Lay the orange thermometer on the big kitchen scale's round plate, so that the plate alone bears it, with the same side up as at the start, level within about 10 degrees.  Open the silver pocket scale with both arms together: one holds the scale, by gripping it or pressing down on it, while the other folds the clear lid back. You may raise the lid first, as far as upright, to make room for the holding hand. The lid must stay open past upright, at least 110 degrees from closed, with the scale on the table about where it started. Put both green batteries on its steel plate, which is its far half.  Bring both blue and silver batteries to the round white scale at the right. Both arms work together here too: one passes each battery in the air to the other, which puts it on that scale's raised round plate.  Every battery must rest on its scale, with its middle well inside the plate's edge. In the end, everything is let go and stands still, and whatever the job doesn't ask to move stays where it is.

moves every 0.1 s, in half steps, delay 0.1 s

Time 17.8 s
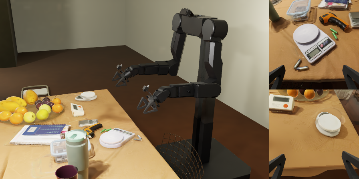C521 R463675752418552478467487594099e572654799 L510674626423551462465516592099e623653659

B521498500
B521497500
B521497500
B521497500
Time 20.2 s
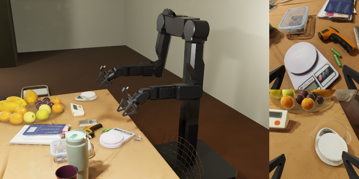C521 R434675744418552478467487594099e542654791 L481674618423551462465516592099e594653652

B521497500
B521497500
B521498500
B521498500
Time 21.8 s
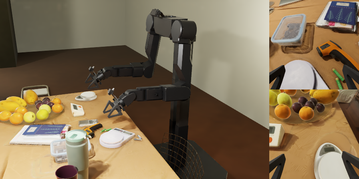C521 R414675739418552478467487594099e523654786 L461674613423551462465516592099e574653647

B520497500
B521498500
B521498500
B521498500
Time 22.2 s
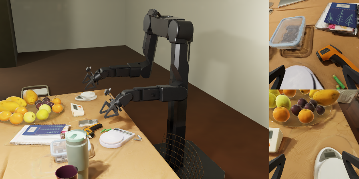C521 R409675738418552478467487594099e518654784 L456674611423551462465516592099e570653645

B521497500
B520497500
B520497500
B520497500
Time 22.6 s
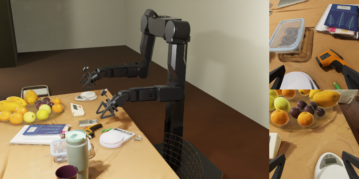C521 R404675736418552478467487594099e513654783 L452674610423551462465516592099e565653644

B520497500
B521497500
B521497500
B521497500
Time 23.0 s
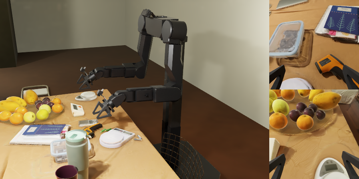C521 R400675735418552478467487594099e508654782 L447674609423551462465516592099e560653643

B521497500
B520497500
B520497500
B520498500
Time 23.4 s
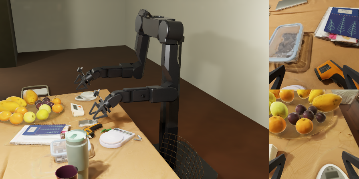C521 R395675734418552478467487594099e503654780 L442674607423551462465516592099e555653641

B520498500
B521498500
B521497500
B521497500
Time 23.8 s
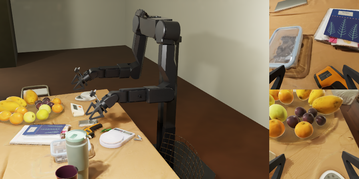C521 R390675733418552478467487594099e499654779 L438674606423551462465516592099e551653640

B521497500
B521497500
B520497500
B515498500
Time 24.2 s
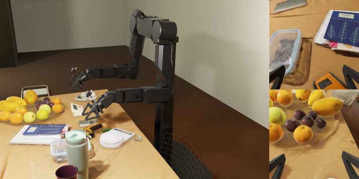C521 R385675731418552478467487594099e494654778 L432674605423551462465516592099e545653639

B510498500
B506499500
hold
hold
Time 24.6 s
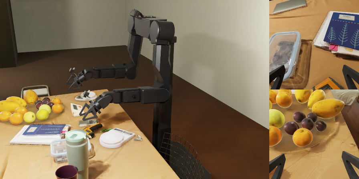C521 R383675731418552478467487594099e491654777 L430674604423551462465516592099e543653637

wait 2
L501502509503520492500
L505506517504540482500
L513502500499548478495
L513502500499552478495
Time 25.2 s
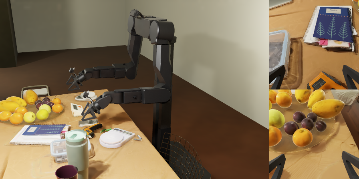C521 R382675731418552478467487594099e491654777 L432677609422560484490513599097e544649629

L505504508498554476494
L506512507497552473500
L508516503494550475495
L509520503493552474500
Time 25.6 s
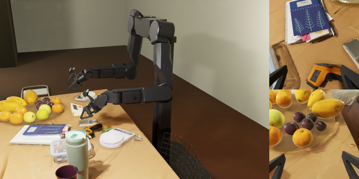C521 R382675731418552478467487594099e491654777 L433677614431571514533513594090e542640613

L509520503491552473495
L508518501491550473500
L510518502487550476495
L510518502483550477500
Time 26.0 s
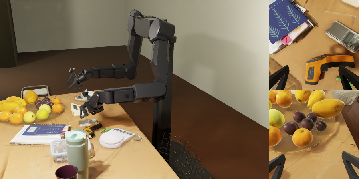C521 R382675731418552478467487594099e491654777 L435679619453582533569510572084e531631602

L512518502480550478494
L508514503482550480500
L507514505481552482495
L505512508478552485500
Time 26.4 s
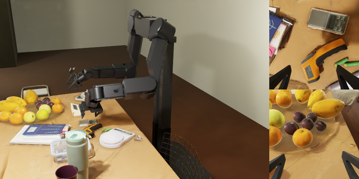C521 R382675731418552478467487594099e491654777 L438682620478592533592508537077e518622598

L503510520479552488495
L503508527478554490500e428432488
L503506527477556494500e428424486
L508502512472560496500
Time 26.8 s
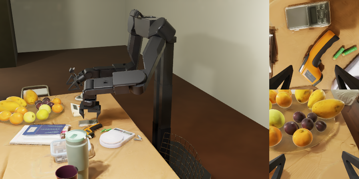C521 R382675731418552478467487594099e491654777 L439685625496597524600505499072e505612596

L513504511473558499500
L512506515472558500500
L509502522478556502500
L504500523479552505500
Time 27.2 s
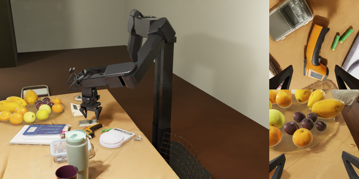C521 R382675731418552478467487594099e491654777 L441687626501600506592501461072e495602596

L501498520488532504500
L502498518497512501500e483482505
L497496508e491486501
L495494496
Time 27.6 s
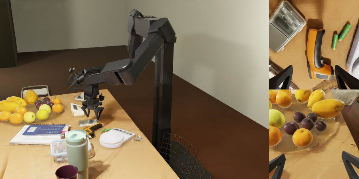C521 R382675731418552478467487594099e491654777 L442687629501600501586500449072e492598597

L493494495
L492494497
L496496500
hold
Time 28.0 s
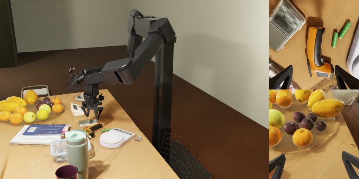C521 R382675731418552478467487594099e491654777 L441687629500600500586500448072e491598597

hold
hold
L500508500
L500520500
L501538498501502498500
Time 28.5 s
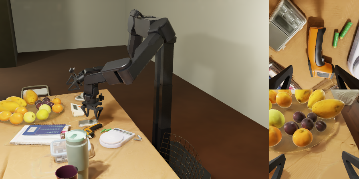C521 R382675731418552478467487594099e491654777 L441687629499600501585501448072e491598598

L503554492
L507560488
L510564489
L514558490
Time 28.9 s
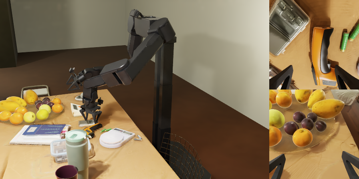C521 R382675731418552478467487594099e491654777 L439696629498600502584503446072e488601601

L512552491
L507536492
L509526493
L509516493
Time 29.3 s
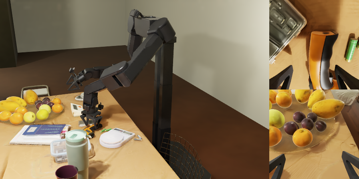C521 R382675731418552478467487594099e491654777 L439702629498600501585502447072e487604604

L509512493
L508510495
L508508495
L508508495
L508508495
L508508496
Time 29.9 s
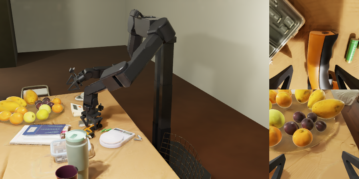C521 R382675731418552478467487594099e491654777 L440703629499600501585501447072e487604604

L503504497
hold
hold
hold
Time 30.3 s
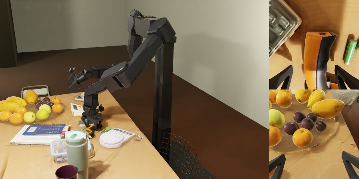C521 R382675731418552478467487594099e491654777 L440704628499600501585501447072e487605604

hold
L499498502500500500460
L499498502500500500460
L499498502500500500465
L500498500500500500485
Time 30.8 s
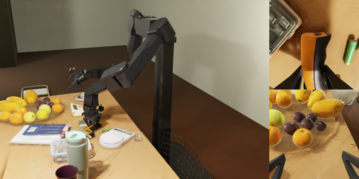C521 R382675731418552478467487594099e491654777 L440704628499600501585501447036e487605604

L500498500500500500487
L500498500500500500487
L500498500500500500487
L500490500
L500480500
L498460499
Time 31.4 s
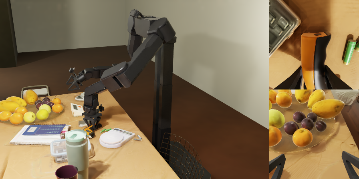C521 R382675731418552478467487594099e491654777 L441704628501600499585499447036e488604603

L498444506
L512436479
L529438457502500505490
L565458434
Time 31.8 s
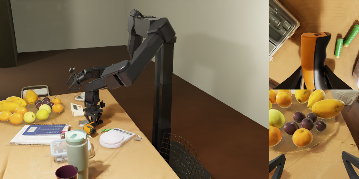C521 R382675731418552478467487594099e491654777 L444697627501600500585499447036e491601599

L581472423
L584478427
L583484430
L574486444
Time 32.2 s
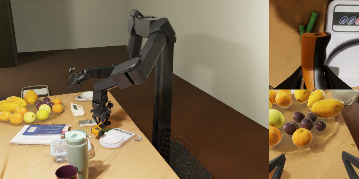C521 R382675731418552478467487594099e491654777 L459692610500600500585500448036e506594587

L568486448
L556492459
L547500464
L525514484
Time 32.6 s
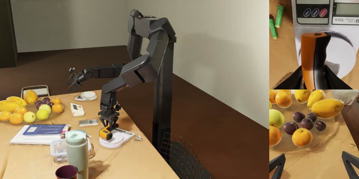C521 R382675731418552478467487594099e491654777 L469691601499600500585501447036e515590582

L513524494
L509526499
L506520496
L499506497
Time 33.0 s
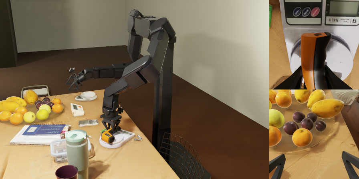C521 R382675731418552478467487594099e491654777 L471695601500600501585501447036e516591581

L499502496
L499502496
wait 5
L501502498500500500523
L501502498500500500523
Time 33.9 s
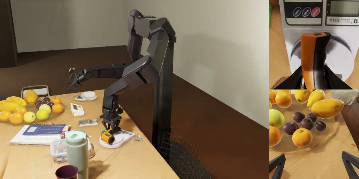C521 R382675731418552478467487594099e491654777 L471695600499600501585501447040e516591582

L503500499498500499518
hold
hold
L501500504
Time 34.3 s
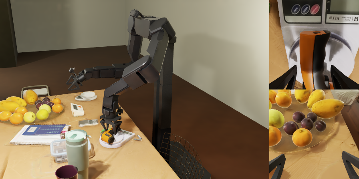C521 R382675731418552478467487594099e491654777 L471696600500600500585501447057e516591582

hold
R506500496500498500500 L501490503
R514502490500496500500 L501480503
R531502479498490499490 L497458501
R548510468498486499490 L497440501
R570518455497482497482 L476424513501506504500
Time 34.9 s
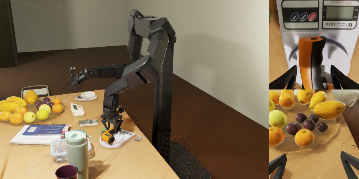C521 R384674729418551475464487592092e493654778 L473693601502600500584498446057e516590581

R582518445497478497488 L459422532502516505500
R592514434494474498479 L429448572504532506510
R599514428494472498487 L410474595501544504510
R601516428495472496479 L403498620502550501514
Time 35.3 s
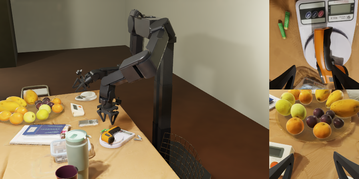C521 R401677718424551460448489585061e501654781 L462683610501600500574499433066e508585584

R601514429495472496487 L400500615501552503509
R598514430493474495478 L403506594499546502512
R601514429493474495486 L410510578497540501508
R603514429495472496478 L416514565495536502509
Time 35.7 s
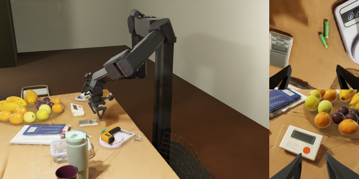C521 R418680705434551445433493574031e509654782 L445685634501600503545502411081e486586597

R603514429495472496487 L420514560495532502505
R600514432495472496482 L429514548497528501500
R600514430496472494490 L434514542497524503500
R596512435496474494500 L447522521494514504500
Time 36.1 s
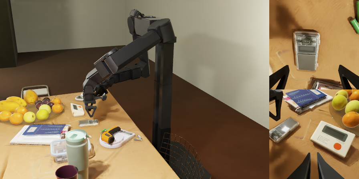C521 R436682692446550432420496560003e513654783 L433689648501600503523502403085e473588612

R591510438496476494500 L458530515495510502500
R576510449498480495500 L477534500e495534524
R565508458497484497500 L491538490e507540511
R549508471497490497500 L502532494503494499500
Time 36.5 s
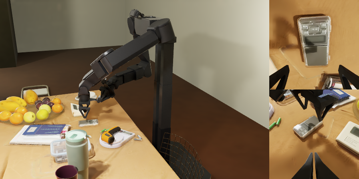C521 R447683684456550425413498550003e515654782 L427694651499600500516500401085e468590619

R542510477500492496500 L494516487
R528510487500496496500 L488502491
R518508492 L488494493
R517508495 L491494497
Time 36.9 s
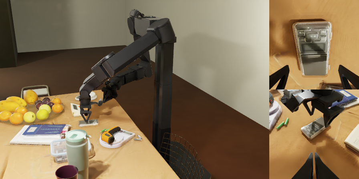C521 R452683681459548423411498546003e516654781 L428698650501600500518500402085e470595619

R517510495 L490494498
R517510495 L490494498
R512508496 L490494498
R507506498 L492494497
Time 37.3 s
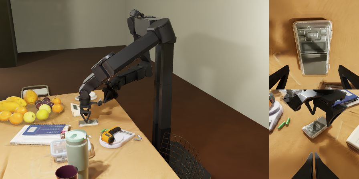C521 R453684680460549423411499546003e517654781 L427698650500600500518500402085e470595619

R503504499 L494496498
L499496497
hold
hold
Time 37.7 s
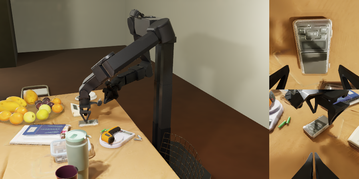C521 R453685680460549423411500546003e517654781 L427698650500600500518500402085e470595619

hold
L503506499500498500495
L504512500500498500495
L503516499
L505522498
L504520501
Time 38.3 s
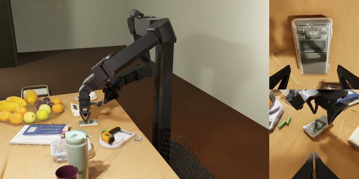C521 R453685680460549423411500546003e517654781 L427700649499600500519501402080e470596620

L502516501
L502514501
L503514499
L504512500e506516500
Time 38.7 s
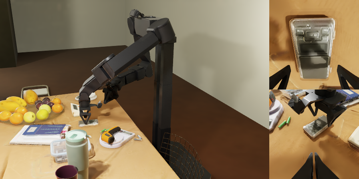C521 R454685680460549423411500546003e517654781 L426702649499600500519501402080e470598621

L504512500e506516500
L508510503
L506506496
hold
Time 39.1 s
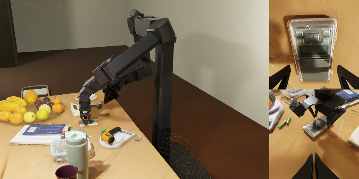C521 R454685680460549423411500546003e517654781 L426703650499600500519500402080e471599621

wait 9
L500500500
L498500499
hold
L497502501
hold
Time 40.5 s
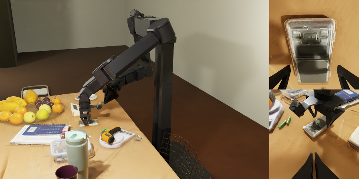C521 R454685680460549423411500546003e517654781 L427704649499600500520500402080e471600621

hold
L498498506
L498498506
L499498504
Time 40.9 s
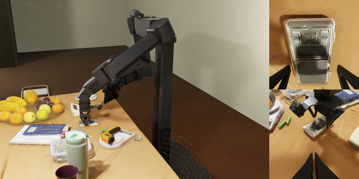C521 R454685680460549423411500546003e517654781 L427704649499600500520500402080e471600621

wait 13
L501498498
L499498497
hold
hold
hold
hold
L501496498500500500495
L501496498500500500495
L502496501500500500495
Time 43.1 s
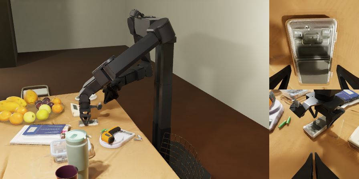C521 R454685680460549423411500546003e517654781 L427704649499600500519500402075e471600621

L501498503500500500495
L501498503500500500495
L501498503500500500495
L502498501500500500495
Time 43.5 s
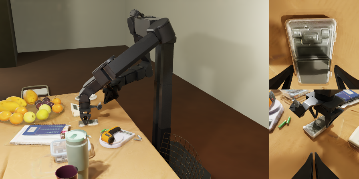C521 R454685680460549423411500546003e517654781 L427704649499600500520500402068e471600621

L503500503503502499495
L500498504503502499495
L500498500500500500495
L501498498500500500495
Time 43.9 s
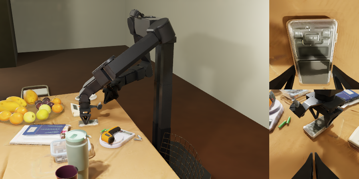C521 R454685680460549423411500546003e517654781 L427704650500600501519501402062e471600621

L502500501500500500495
L500500500500500500495
R497504490 L500496500508500501509
R494510481 L500494500516500504500
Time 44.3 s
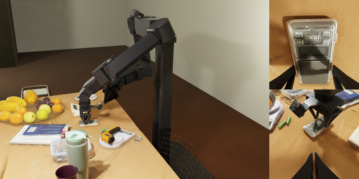C521 R454685680460549423411500546003e517654780 L427704650499600502518502402062e472600620

R488516468 L503492492524498505500
R479516458 L502490488530496507500
R468512454 L501490485530496507500
R467512456 L506494489530496505500
